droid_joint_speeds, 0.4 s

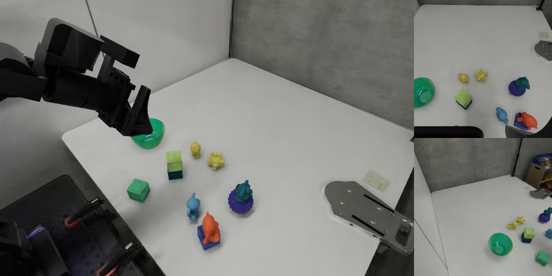R joints -6 72 71 -37 -5 -4, 347 -27 389, 78 0 -62, 0 -100 0, 67. Camera 172 -414 721, 52 51 -69, 70 -71 0

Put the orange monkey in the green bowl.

[-0.36, 0.24, -0.05, 0.09, -0.42, -0.48, 0.10]
